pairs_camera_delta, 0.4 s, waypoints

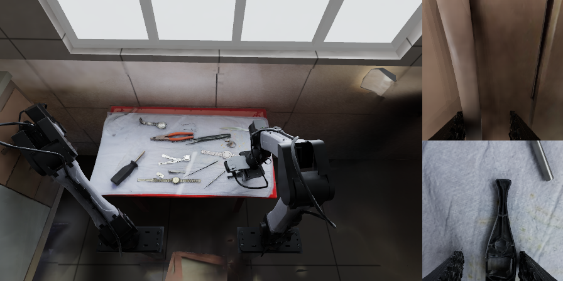R 124 131 904, -26 58 77, -27 -81 52, 44. L -743 -4 914, -93 21 30, 37 51 78, 35. Camera 856, 1 -51 -86

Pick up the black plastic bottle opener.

R: position x=+1 y=+1 z=+4 rotation rx=-0.3 ry=+0.2 rz=-0.1 | L: position x=-6 y=-13 z=-5 rotation rx=+2.2 ry=-0.8 rz=+1.5 grip=-35
